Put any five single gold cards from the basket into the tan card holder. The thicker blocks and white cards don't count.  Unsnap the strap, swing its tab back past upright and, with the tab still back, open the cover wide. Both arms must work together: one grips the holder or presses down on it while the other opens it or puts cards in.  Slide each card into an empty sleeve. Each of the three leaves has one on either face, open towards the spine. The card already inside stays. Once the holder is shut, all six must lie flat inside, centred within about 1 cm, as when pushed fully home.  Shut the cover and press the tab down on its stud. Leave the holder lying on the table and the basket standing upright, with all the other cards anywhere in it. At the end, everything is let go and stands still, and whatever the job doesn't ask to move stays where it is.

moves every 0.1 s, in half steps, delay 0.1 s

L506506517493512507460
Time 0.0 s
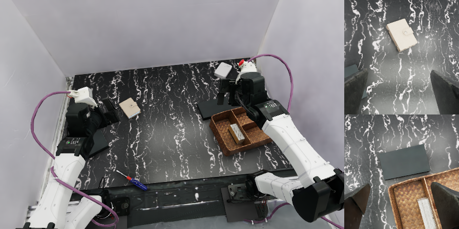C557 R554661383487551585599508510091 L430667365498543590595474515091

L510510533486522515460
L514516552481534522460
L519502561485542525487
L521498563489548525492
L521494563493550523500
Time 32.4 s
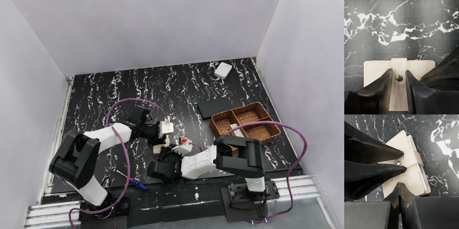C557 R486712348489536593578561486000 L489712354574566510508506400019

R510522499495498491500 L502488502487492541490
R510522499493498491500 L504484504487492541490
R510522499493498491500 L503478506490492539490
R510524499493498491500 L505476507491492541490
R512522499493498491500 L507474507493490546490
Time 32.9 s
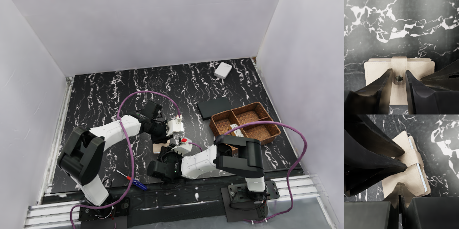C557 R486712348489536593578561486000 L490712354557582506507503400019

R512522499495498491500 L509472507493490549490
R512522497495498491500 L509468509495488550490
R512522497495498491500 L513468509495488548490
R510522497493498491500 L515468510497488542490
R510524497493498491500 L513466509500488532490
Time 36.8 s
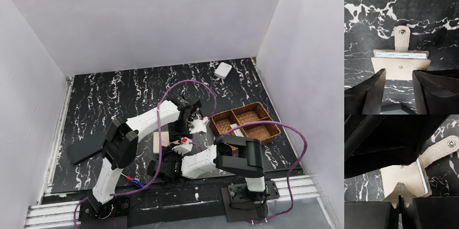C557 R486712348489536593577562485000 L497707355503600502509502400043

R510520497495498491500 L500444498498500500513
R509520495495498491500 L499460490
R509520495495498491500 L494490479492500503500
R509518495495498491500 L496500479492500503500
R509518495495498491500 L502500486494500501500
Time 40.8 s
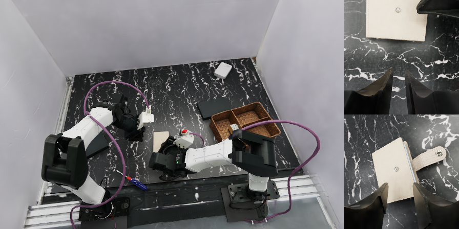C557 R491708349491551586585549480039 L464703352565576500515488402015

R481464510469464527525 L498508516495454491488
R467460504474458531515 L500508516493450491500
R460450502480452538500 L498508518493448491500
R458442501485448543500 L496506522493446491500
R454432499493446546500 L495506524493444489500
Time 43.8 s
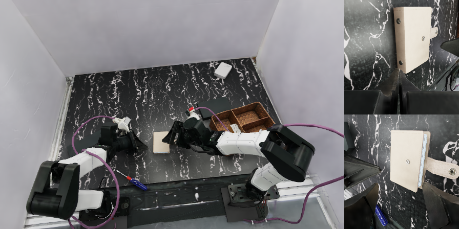C557 R492704352435559548571569511066 L466711348563560550569428499000

R502504498 L502498504
hold
R502504498 L500502496
L501504494
L501504494
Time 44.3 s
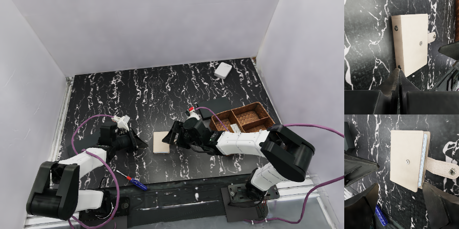C557 R492704351435559548572569511066 L466711349563558552569428497000

L501504494
L503504494
L503504494
L503504494
L503504494
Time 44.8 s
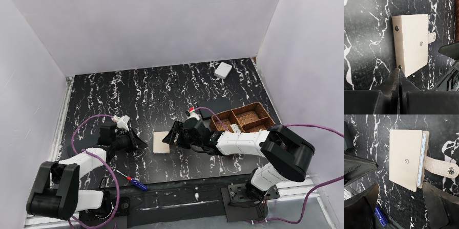C557 R493704351436560547572569511066 L466711349563558552569428497000

L503504494
L500502496
L500502496
hold
hold
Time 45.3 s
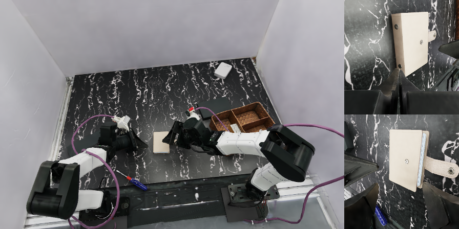C557 R493704351436560547572569511066 L466711349563558551569428497000

hold
hold
R494514501 L506514505
R490524501 L511524509
R488526501 L513526511
R484524500 L516518516
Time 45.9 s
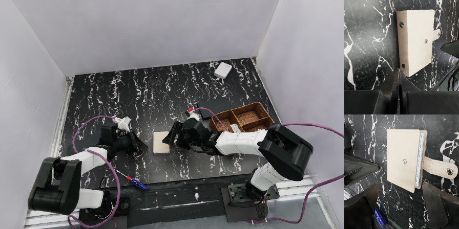C557 R492707351437562547573567510066 L466716348563561548569428500000

R482516502 L516506522510496499500
R483514504504500504500 L515502524510496499500
R485516504504500504500 L513504524508494501500
R489510505504500504500 L516502522508494501500
R490502503506500505500 L518500522508494501500
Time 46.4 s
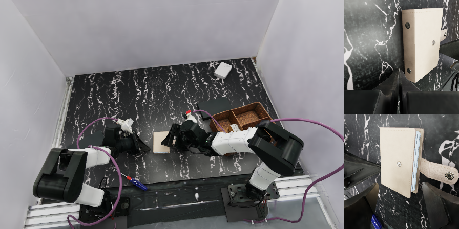C557 R491711351436562546573567510066 L469718348564560547569428499000

R494498501506502505500 L518500520508492501500
R496500502 L514498520506492501500
L508496519506492501500
R500504502 L504494517506492501500
R502506500 L502494516506492501500
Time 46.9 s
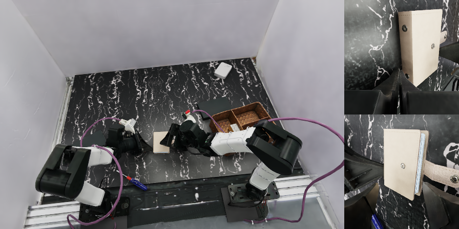C557 R489710352435560547572569511066 L471719349564560548569428498000

R504508498 L502494514506494501500
R506510497 L502494514504494500500
R506510497 L503496512504496500500
R504508498 L501496510
R502504498 L501498508
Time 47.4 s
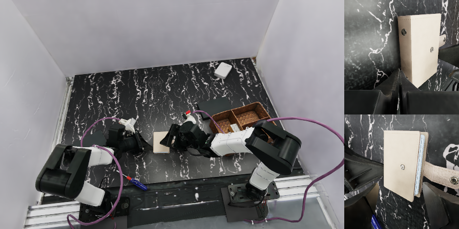C557 R490711352436559548572569511066 L471719350563559551570428498000

L500498504
hold
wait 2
R490500499
R484500498
R478500498
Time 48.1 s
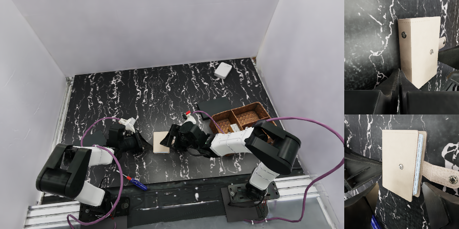C557 R489712351436560547572568511066 L471719351562559551570428499000

R480494502
R475486507
R471480511
R467482510502500504500
R467482510
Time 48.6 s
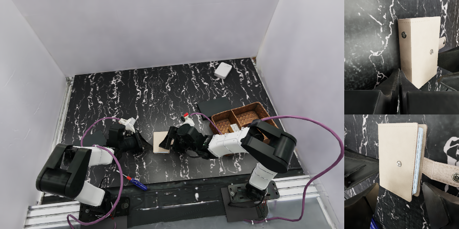C557 R488713350436561547573567511066 L471719351562559551570428499000

R475482511
R481482510
R485482508
R485482508
R485482508
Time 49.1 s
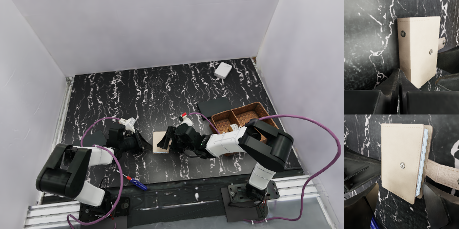C557 R486713350436561546573568511066 L471719351562559551570428499000

R485484508
R493492505
R494494501
R494494501
R496492502
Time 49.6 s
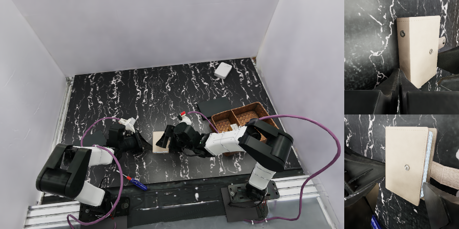C557 R485712351436561547573568511066 L471719351562559551570428499000

R496494502
R496494502
R496494502
R496494502
R496494502
R496494502
R496494502
R490494501
R486494500
R486494500
R488494499
R490494497
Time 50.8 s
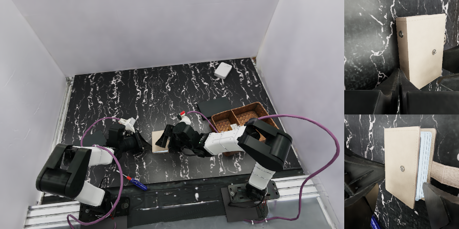C557 R484712352437561548573567511066 L471719351562560551570429499000

R492494495 L502496502
R492496495 L502496502
R492496495 L502496502
R494498495 L502496502
R496498496 L502496502
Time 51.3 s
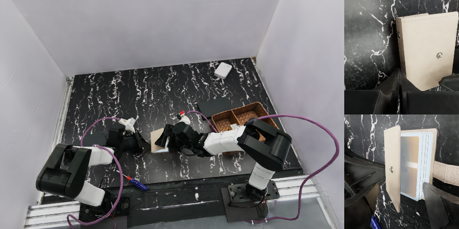C557 R484711352437561548573568511066 L471719351562560551570429499000

R496500496 L502496502
R496500496 L502496502
R498500496 L502496502
L502496502
L502496502
L502496502
L502496502
L502496502
R492500497 L502496502
R488500497 L502496502
R488500497 L502496502
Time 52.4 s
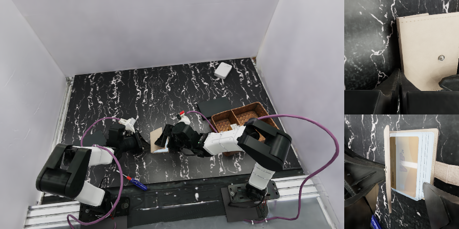C557 R484712352437561548573567511066 L471719351562560551570429499000

R488496499
R488494499
R490494499
R490494499
R490494499
R490494499
R490494499
R490494499
R490494499
R490494499
R490494499
R490494499
R488484499
R486474498
R486462498
R486452498
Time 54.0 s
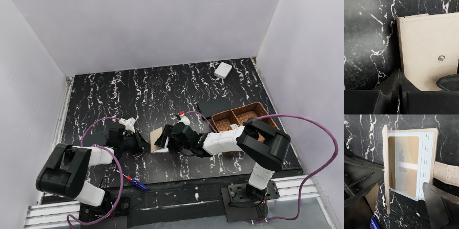C557 R483712352438561548574567510066 L471719351562560551570428499000

R492440497
R498430498501496506500
R498436496503496508500
R502454498 L496508498
R504474498 L496510496
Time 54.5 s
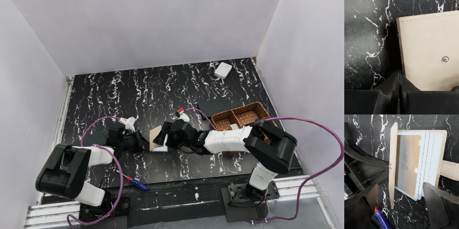C557 R482705351436560548572569511067 L472717351564558551568427498000

R512492501 L492512497
R519500506499504492500 L488514499499496506500
R521502506501504492500 L488514499497496506500
R521502506501504492500 L488514499497496506500
R519504506499504492500 L490514497497496506500
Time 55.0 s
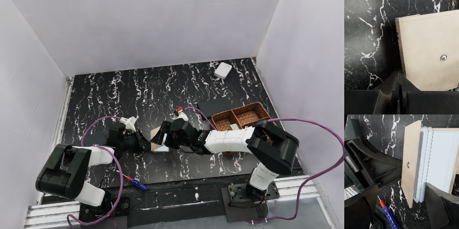C557 R480702350432557546569571513066 L472717351565557551568426496000

R517510506499504490500 L490514497497496506500
R515514506499502492500 L492514495497498506500
R510512505501502494500 L492512495
R505506507 L497510492
R503504506 L497510492
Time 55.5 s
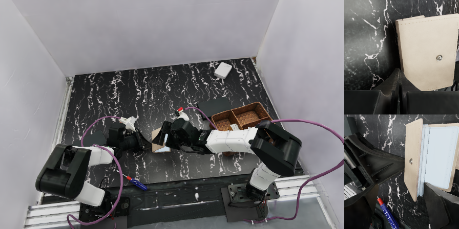C557 R482702350434560546571569512066 L472717352563558552569428497000

R503502506 L499508492
R501502506 L499508492
R502502504 L501506492
L501506494
L500504496
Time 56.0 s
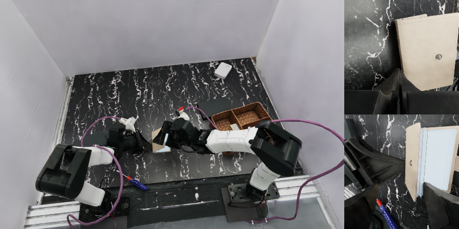C557 R482702350435560547572569512066 L471718351562559552570428497000

L500502496
hold
hold
hold
hold
R490492499
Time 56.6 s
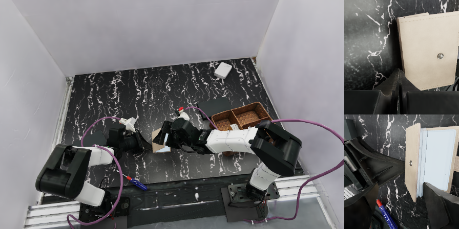C557 R482702351435560547572569512066 L471718351562559551570428498000

R480482498
R466480498 L478498496
R456478499 L457496489
R449490492 L439492483
R449504484494498495500 L432486482
R450512482493500493500 L436484477
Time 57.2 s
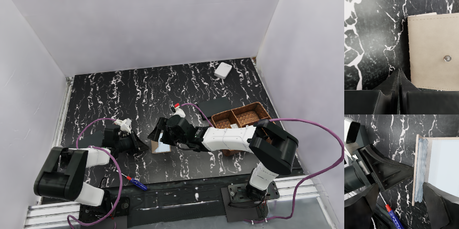C557 R475697352434557549570570514066 L463719350560560552570429501000

R451510485493500493500 L441484473502508496500
R465510486492502495500 L447476472502510496500
R481510486494500495500 L456470475502510496500
R495514487494502495500 L468464478502512496500
R497514488494500495500 L477460489504512496500
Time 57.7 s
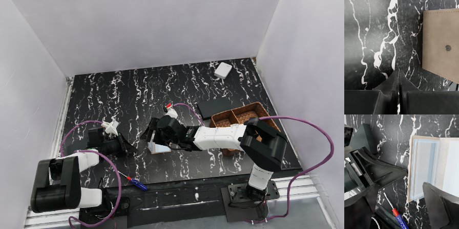C557 R469697352434557549570570514066 L452717346559561552570429503000

R498514486494500495500 L480458498507510495500
R498514486494500495500 L484458502507508495500
R497512488494500495500 L486460502507506495500
R497510492 L487460505508506497500
R498502498 L487460507508506497500
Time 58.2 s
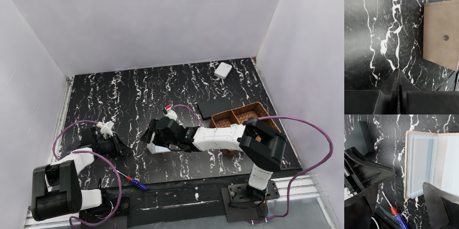C557 R469699350435560547572568512066 L448714344561562550570429502000

L487462507508506497500
L489464509509504495500
L495468510509504495500
L499470510509504495500
L501470512509504495500
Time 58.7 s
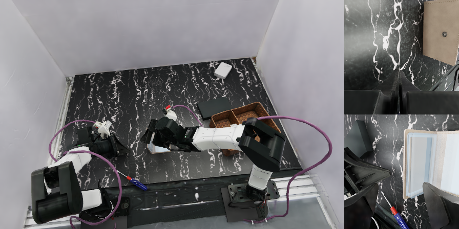C557 R469699350436560547572568511066 L446713343561562549570429502000

L498470514510504497500
L498468516510504497500
L498472516510502497500
L499482510506502497500
L502494502
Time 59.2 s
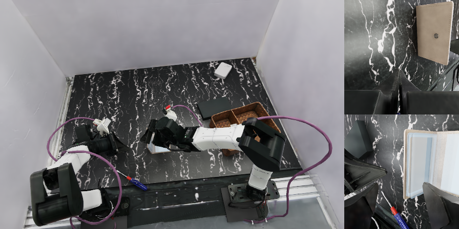C557 R469699350436560547572568511066 L446709345563559551569428498000

L500502498
hold
hold
hold
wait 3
R486500498
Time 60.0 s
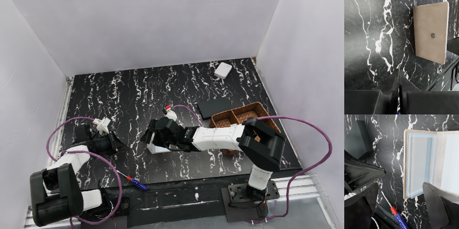C557 R469699350436560547572568511066 L446709345564558551569427497000

R474504499
R464508498
R462522498
R468532496
R474532499
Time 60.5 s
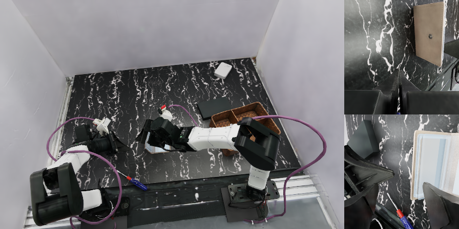C557 R463698350434559547571569513066 L446709345564558551568427498000

R478526500
R486518502
R486514502
R486516502
R484518502
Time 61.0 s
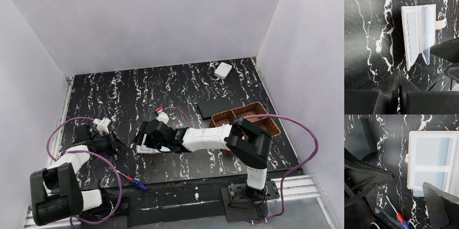C557 R460701350435560547572568512066 L446709345564558551569427498000

R482522502
R484518502
R488514503
R492508503
R496508504
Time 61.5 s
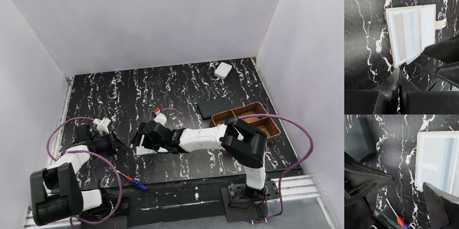C557 R458703349436560547572568512066 L446709345564558551569427498000

R496508504
R496508502
R498508502
R498506502
hold
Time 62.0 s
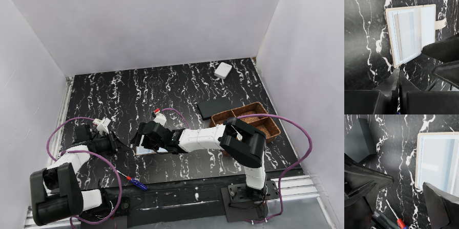C557 R458704350435560547572568512066 L446709345564558551568427498000

hold
hold
hold
R526500519503500490460
R548498540506502481460
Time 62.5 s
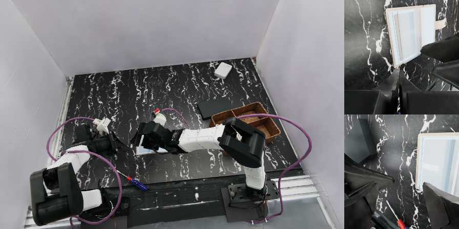C557 R457704350435560547572568512061 L446709345564558551568427498000

R570498558507502471460
R565494549507502473472
R575484553507502471476
R580476545507500471490
R591472548510498467500
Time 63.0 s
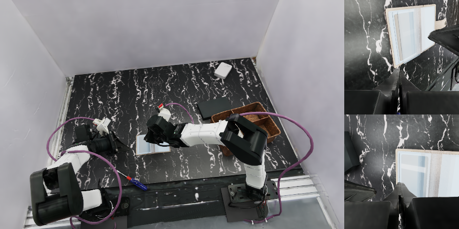C557 R465707357445567550580558511000 L446709345564558551569427498000

R574470538507498473500
R584474539507498471500
R589480534504498468500
R604482538504498464500
R585480528503498470500
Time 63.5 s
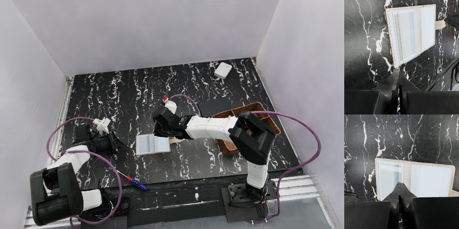C557 R478705365456573552589544513000 L446709345563558551569427498000

R589478528501498470500 L514506502500496500500
R594478522502496468500 L526514501500492500500
R608478524500496464500 L538520500500488500500
R591478518499496472500 L534514498498488498500
R595476516497496472500 L521506506502488498500
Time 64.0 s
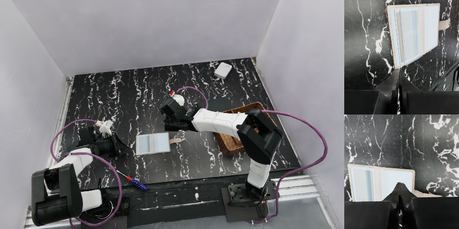C557 R492704371468579552595529513000 L450713343562560551569428500000

R598478509497494470500 L509506513504490498500
R614480511494494465500 L509514509504492498500
R594480506495496471500 L510514503
R596478503493496471500 L510510501
R599480495493494469500 L508502501
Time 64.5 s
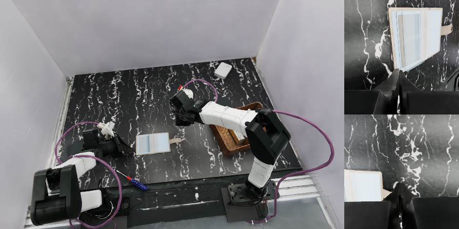C557 R505703375479584551598517514000 L450715345559559555570428502000

R616480493490492467500 L508500501
R595478492493494473500 L508500497
R602480491491494473500 L509502495
R602482483487492470500 L509502495
R615484478484492466500 L505502494
